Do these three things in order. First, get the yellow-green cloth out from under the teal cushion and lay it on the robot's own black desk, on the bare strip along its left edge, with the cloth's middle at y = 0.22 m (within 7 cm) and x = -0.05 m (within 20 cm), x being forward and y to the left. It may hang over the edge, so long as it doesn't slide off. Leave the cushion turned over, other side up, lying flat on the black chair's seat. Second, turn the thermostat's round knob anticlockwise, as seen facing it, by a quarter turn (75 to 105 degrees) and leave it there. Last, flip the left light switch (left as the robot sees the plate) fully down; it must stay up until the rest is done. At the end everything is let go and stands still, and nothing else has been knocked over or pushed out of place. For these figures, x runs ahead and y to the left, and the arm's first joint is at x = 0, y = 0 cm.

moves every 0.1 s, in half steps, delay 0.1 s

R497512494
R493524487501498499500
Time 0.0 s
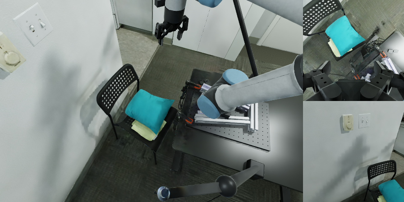C558 R521618403498600503590501544085

R482558472503494497500
R473590455503490494500
R463630437504486493495
R453660422504482490495
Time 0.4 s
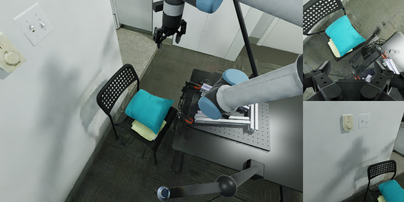C558 R519625400499600504589499546085

R448682412505480489492
R446694405505478489490
R445700401507478487494
R446702400507478487495
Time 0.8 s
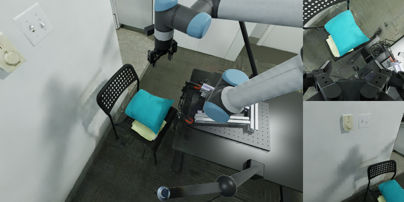C558 R512646390502600506584495554077

R445704398507478487495
R448704398507478487500
R448704398507478487495
R448704398507478487495
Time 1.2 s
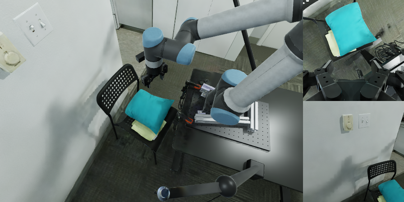C558 R504670378506599509579489561072

R448704398507478487495
R449704400507478487495
R449704400507478487495
R448704401508478488495
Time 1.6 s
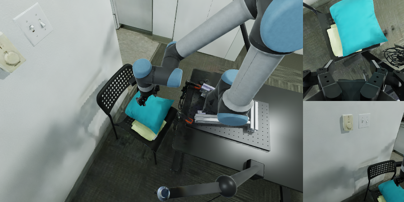C558 R497694367510599513572484567068

R446702402508478488495
R445702401508478488495
R449690408508478488495
R452678414507480490495
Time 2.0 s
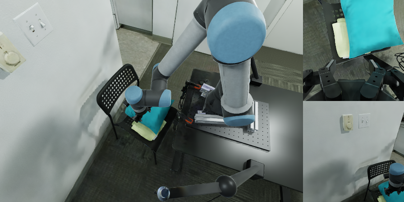C558 R490717355513598517565478573063

R464642430505484491500
R473612447504488493500
R485574466503492494500
R492544479
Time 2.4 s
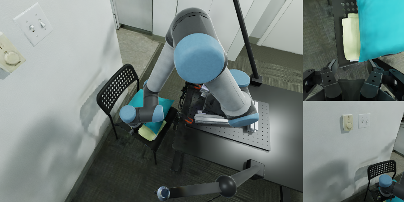C558 R485733347515597520559475576060

R498524490
R501512496
R503508497
R504506498
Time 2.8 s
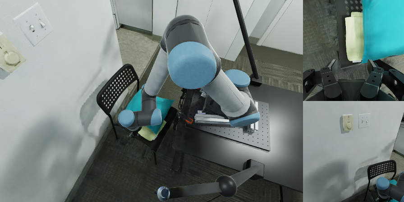C558 R484736346516597520558474577060

R504504498
hold
hold
hold
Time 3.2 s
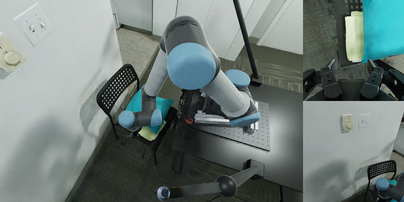C558 R485737346516596521558474577060

hold
R499512501504500498500
R496526502508500494500
R489566503522498485491
R482600505533498476491
R472642506547496465483
R468674508557496457483
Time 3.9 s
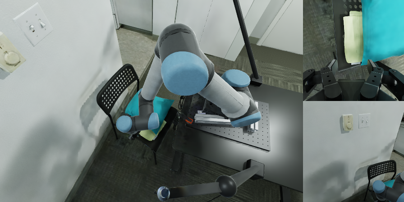C558 R483745346523593530556462574052

R475674515557496457489
R486668520553496462490
R502642530542498471500
R515620536532498478500
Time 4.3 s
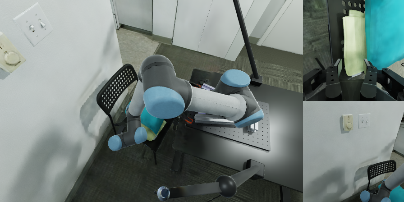C558 R480766348537578550546438563041

R522588538522498485500
R524562536512500490500
R521540531507500496500
R516524524
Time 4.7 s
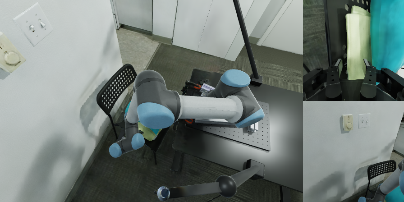C558 R483776352541571557542430558041

R509514517
R506508511
R504504507
R503502506
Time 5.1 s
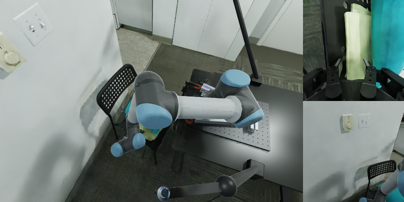C558 R484777354541571557542429557041

R503502503
hold
hold
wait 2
R500500500499500499460
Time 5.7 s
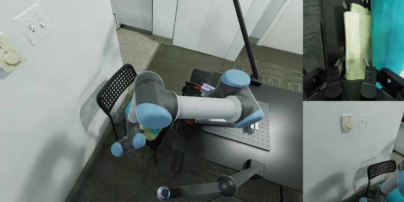C558 R484778354541571557542429557041

R500500500500500500460
R500500500500500500460
hold
R500500500500500500473
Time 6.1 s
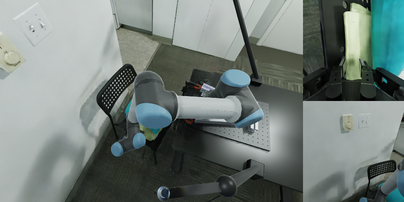C558 R484778354541571557542429557014

R500500500500500500487
R500498500500500500491
R500498500500500500491
R500498500500500500491
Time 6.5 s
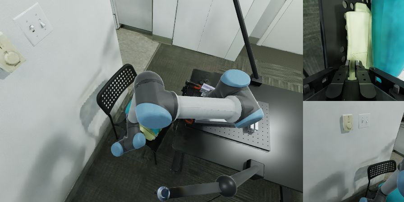C558 R484778354541571557541429557009

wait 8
R497494497
R497490494
R494476486499500501491
R492462479496500502491
R489446471494500503491
R486432465493500504491
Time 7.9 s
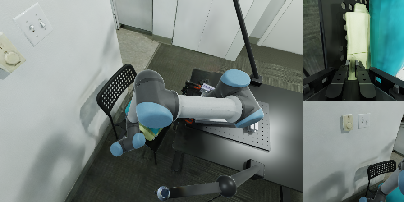C558 R484774353541571557542430558009

R483422454490500507491
R482416447489500509491
R477410434486498509491
R474408426485498510491
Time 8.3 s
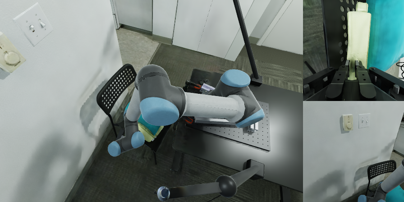C558 R481765348539575554544434560009

R468404412479496513491
R465402401476494516491
R460398388472492518491
R457394380469488521491
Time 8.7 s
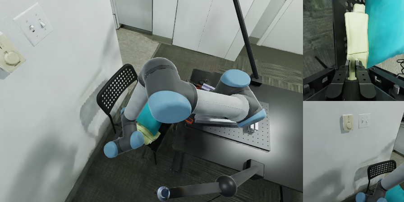C558 R477753338534581548547441566009

R464382386468482519491
R475370396468476519491
R495346424469466515491
R513328446471458514491
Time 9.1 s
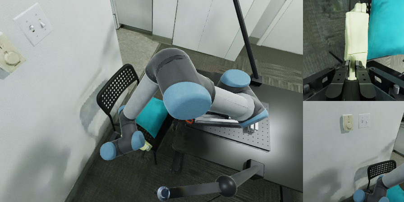C558 R473739325524589539545454577009

R530308471472452509491
R543296486475446509491
R551290496476444508491
R554286501476442508491
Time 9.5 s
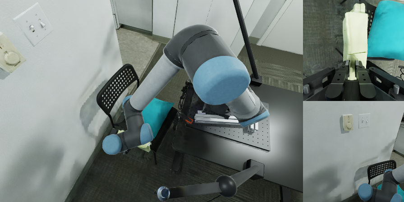C558 R477715322513594532530465589009

R562288507478438506491
R568292512479434505491
R585304520480426503491
R598314527482420502491
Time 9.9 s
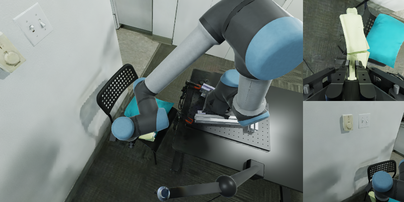C558 R484690323503597525506475597009

R617328536486410500491
R633342543487402499491
R636360546491402497491
R633376546493406499491
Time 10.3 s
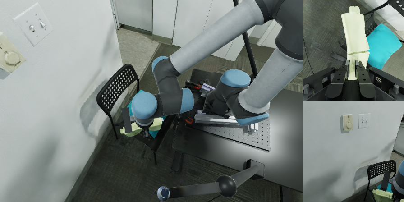C558 R498669327495598519470481593009

R610406538496424499491
R586430529497440500491
R557458518499460499491
R534476510499476499491
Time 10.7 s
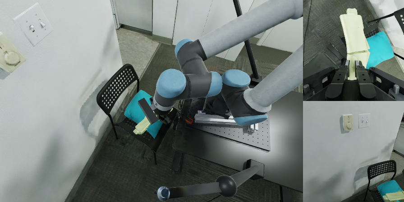C558 R510657331490598514443482580009

R518488504499488499491
R510496501
R504500501
hold
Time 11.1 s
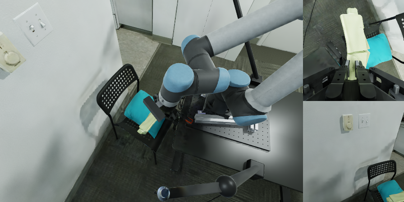C558 R512656332489599514439483577009

hold
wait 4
R511502497501494501491
R522504494501490501491
R555512489501474501491
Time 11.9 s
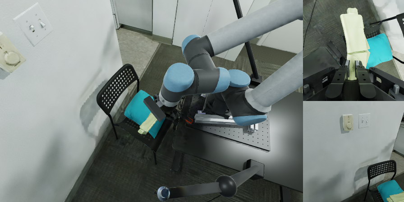C558 R513656332489599513438483577009

R584518481500460500491
R621526474500442500491
R648532469500430500491
R663540464500426500491
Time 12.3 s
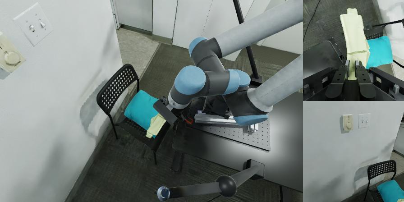C558 R524658330488599511425483564009

R672546461499426501491
R670558460499438501491
R667566460499448501491
R660578459500464500491
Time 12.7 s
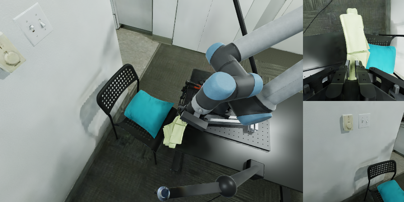C558 R544664325485599507410483541009

R653588458500476500491
R647594458501486501491
R645596458501494501491
R639596461
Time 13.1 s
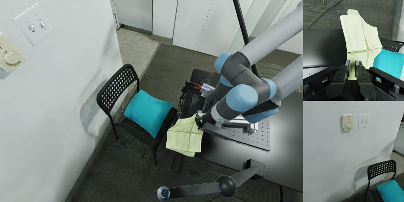C558 R563675320484599506407483532009

R632594462
R621590466
R611584470
R601580472
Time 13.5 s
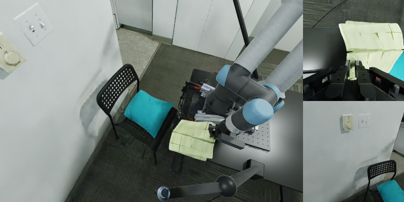C558 R578686315484599506407483532009

R596576475
R586570476
R579564478
R562550481
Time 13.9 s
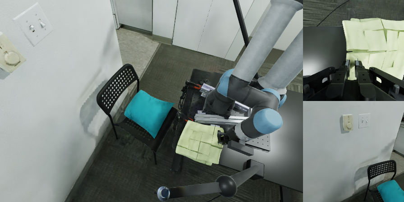C558 R589695312484599506407483532009

R548540487
R531526491
R518514495
R508508497
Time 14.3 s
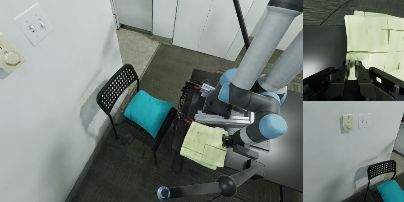C558 R595700310484599506407483532009

R504502498
hold
hold
hold
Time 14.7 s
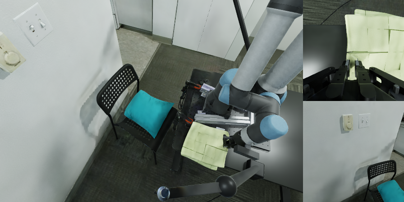C558 R595700310484598506407483532009

hold
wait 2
R499500499500500500521
R499500499500500500521
R499500499500500500521
